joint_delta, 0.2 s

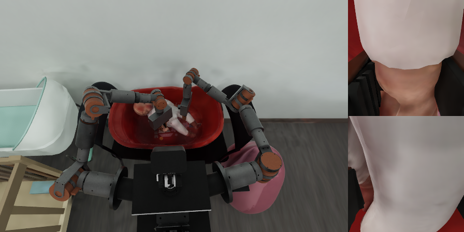R joints -12 81 30 -57 78 112 -12, 442 -117 225, -25 2 -97, 91 -33 -24, 59. L joints -50 103 -146 85 13 62 -113, 337 35 261, -22 -6 -97, 65 -76 -10, 26. Camera -140 -8 1303, 47 -3 -88, -6 -100 0

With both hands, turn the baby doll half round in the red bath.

R496506492521490492460460 L516499498504513484470474
